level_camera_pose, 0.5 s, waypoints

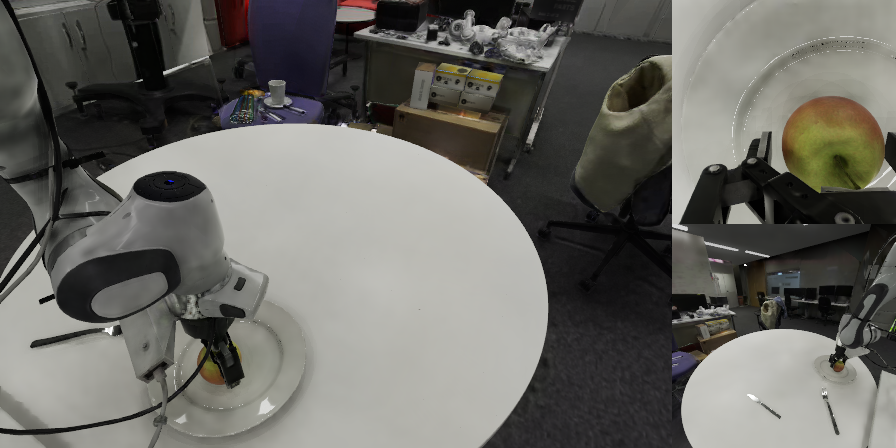R -173 570 345, 0 100 0, -57 0 82, 86. Camera 610, 1 63 78, 100 -2 0
R457642336500600500443500582086

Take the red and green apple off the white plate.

R457642336500600500443500582027
